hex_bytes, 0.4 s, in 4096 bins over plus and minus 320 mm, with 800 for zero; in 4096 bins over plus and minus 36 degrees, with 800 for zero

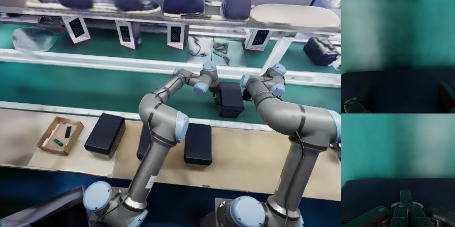R 505 954 785, -37 93 4, -11 0 -99, 0. L 345 969 799, 36 93 -3, 8 0 100, 88. Camera 1022, 1 82 57, 100 -2 0

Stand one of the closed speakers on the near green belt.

81C800818800800800FFF821807821800800800000
